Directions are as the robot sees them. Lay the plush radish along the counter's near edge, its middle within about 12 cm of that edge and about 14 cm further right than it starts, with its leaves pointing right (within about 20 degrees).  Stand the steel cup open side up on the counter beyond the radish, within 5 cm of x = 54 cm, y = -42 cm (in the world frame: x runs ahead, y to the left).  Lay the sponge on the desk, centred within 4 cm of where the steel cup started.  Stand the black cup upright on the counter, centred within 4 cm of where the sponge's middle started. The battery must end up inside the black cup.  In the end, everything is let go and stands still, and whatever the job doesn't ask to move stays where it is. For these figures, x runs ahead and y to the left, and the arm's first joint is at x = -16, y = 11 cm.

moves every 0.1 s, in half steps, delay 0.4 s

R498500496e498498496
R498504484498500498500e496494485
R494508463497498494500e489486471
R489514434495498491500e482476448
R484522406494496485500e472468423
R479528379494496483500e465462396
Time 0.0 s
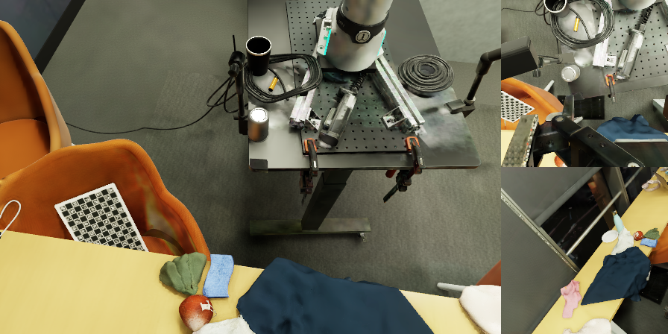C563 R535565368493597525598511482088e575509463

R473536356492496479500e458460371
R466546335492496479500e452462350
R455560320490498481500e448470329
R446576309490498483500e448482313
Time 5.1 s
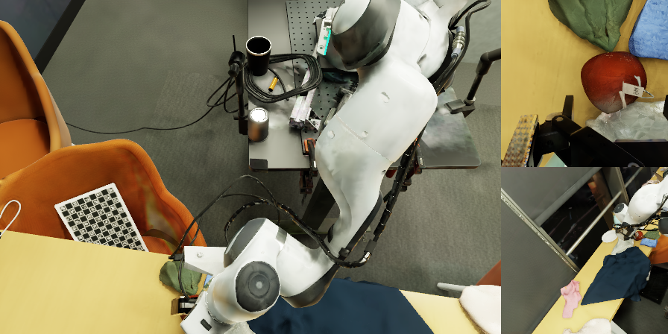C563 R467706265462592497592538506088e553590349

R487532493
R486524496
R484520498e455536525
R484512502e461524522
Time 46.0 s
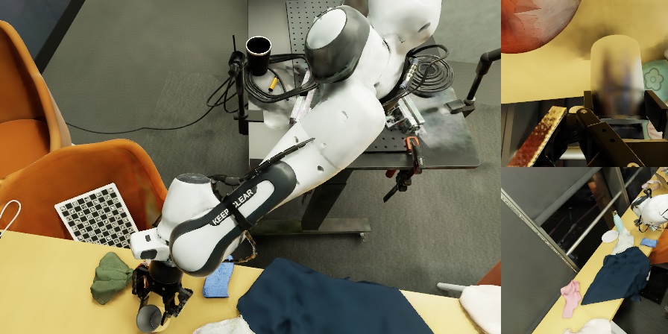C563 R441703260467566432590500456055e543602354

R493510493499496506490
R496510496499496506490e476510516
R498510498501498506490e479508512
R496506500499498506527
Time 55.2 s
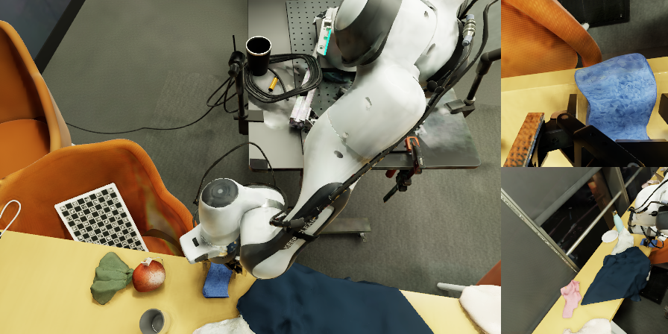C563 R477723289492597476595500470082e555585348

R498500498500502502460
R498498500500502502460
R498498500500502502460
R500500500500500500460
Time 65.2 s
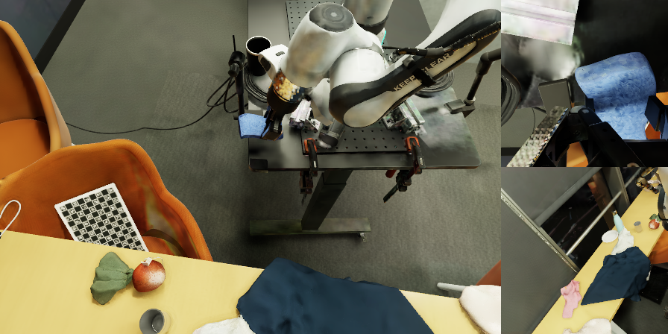C563 R507671367473596505485500401053e608534376

hold
R502508500
R502514500
R504528502
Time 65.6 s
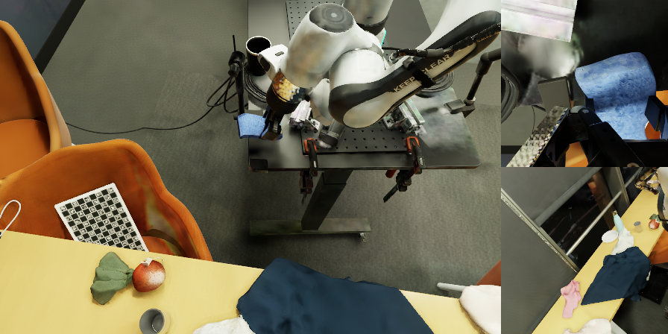C563 R507670367472596505485501401053e609534376

R502540504
R499546506
R497546508
R495540506500496500490
R496534504
R496524500
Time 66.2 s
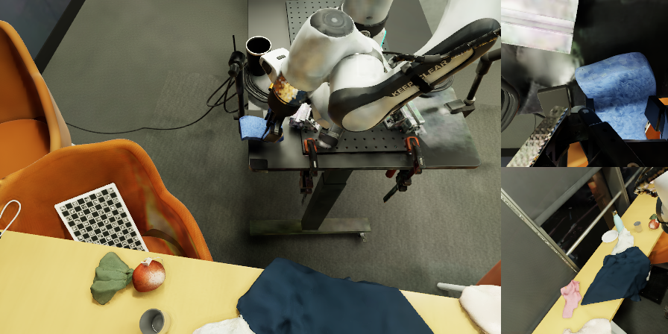C563 R508674367473596505484500401053e609537374

R498518500
R498512498
R500508498
R500506498498496496525
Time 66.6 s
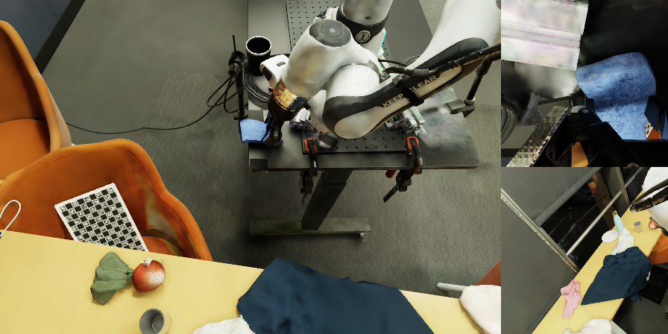C563 R508679368472596505484500401053e609542371

R500504498498496496525
R500504500498496496525
R500502500498498498519
R500502498500498498509
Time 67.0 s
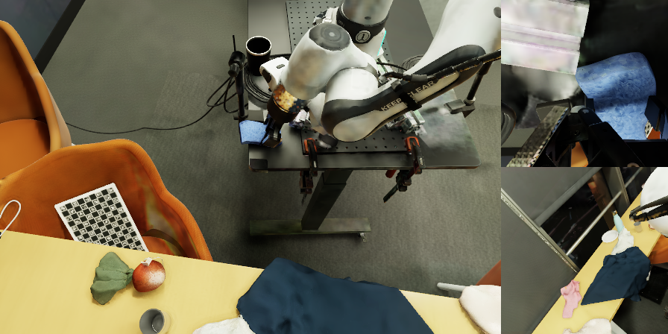C563 R507680368472596505484501401053e610544370

hold
hold
hold
hold
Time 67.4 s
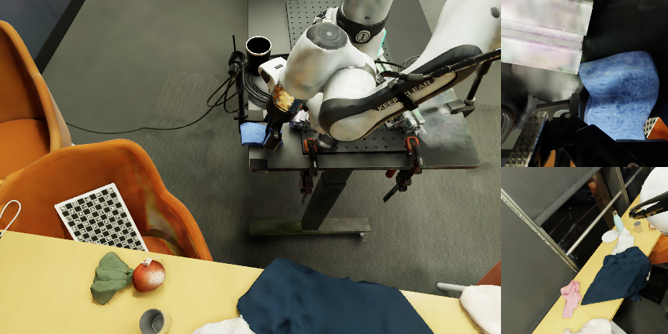C563 R507681368473596505486501401078e609544369

hold
hold
hold
R502492502
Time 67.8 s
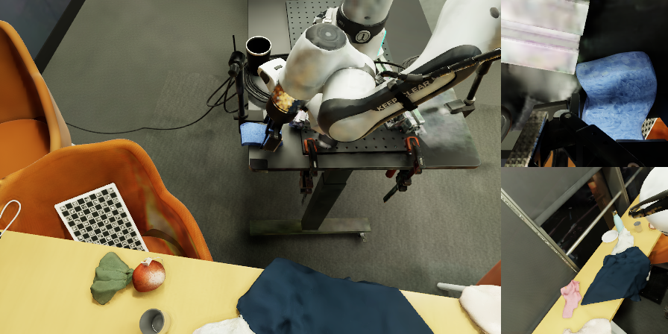C563 R507681368473596504486500401078e609544369

R502486502
R502466500
R502446500
R511434511496512500500
R523432527494522497500
R536448554496540496500
R544466577501554494500
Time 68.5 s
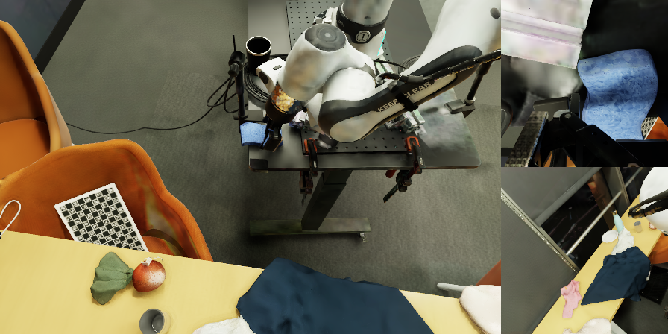C563 R507680368473596506488503401078e609543370

R546484596507562495510
R543494603510564497510
R539500607516564498508
R535502606520564500500
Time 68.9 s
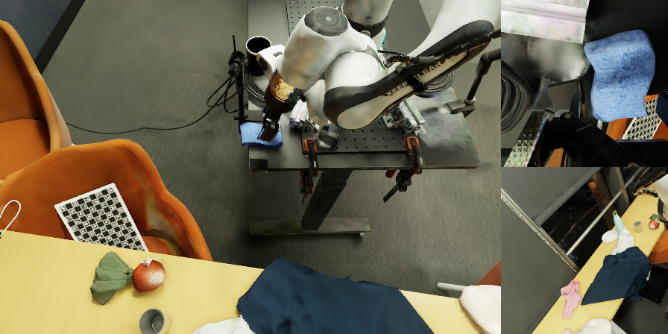C563 R507672372474596509477503403078e608536374

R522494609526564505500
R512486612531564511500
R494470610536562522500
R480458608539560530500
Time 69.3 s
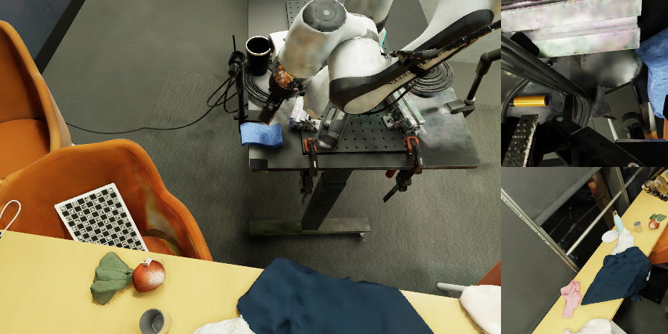C563 R512672386482596522449510415088e608533377

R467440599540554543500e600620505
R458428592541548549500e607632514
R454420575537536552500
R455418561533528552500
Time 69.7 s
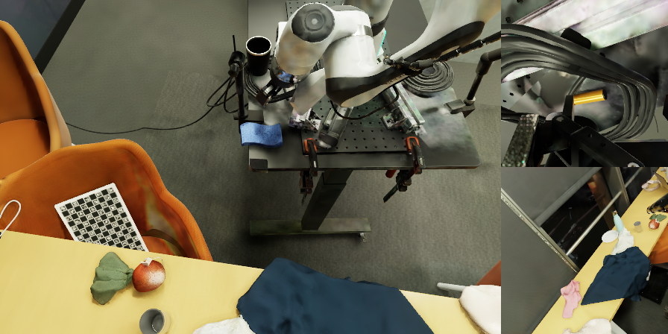C563 R516672402490591541425520437088e612538376

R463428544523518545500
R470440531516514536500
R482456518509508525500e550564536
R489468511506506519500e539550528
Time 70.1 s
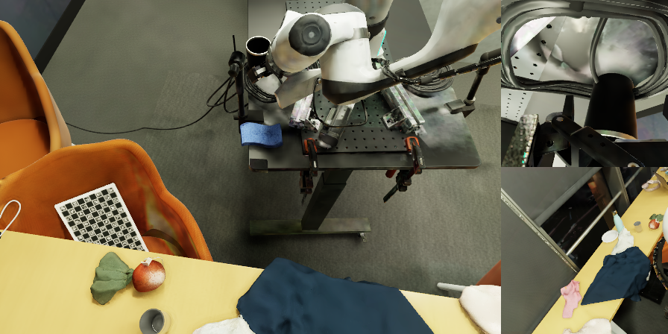C563 R512665415486579560410515459088e623552376

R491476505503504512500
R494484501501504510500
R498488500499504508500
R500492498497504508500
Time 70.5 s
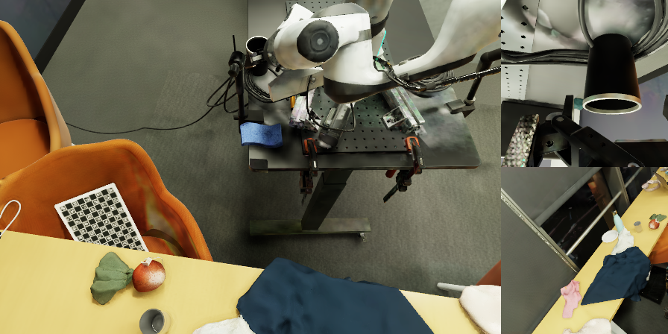C563 R508658420479571568406505465088e630562379

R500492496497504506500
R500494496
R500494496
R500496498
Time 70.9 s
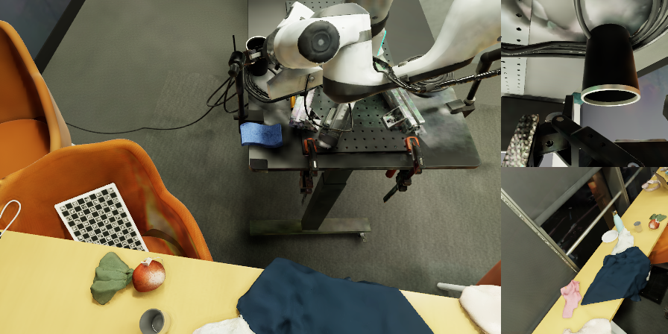C563 R507656421478569569406503466088e632565380

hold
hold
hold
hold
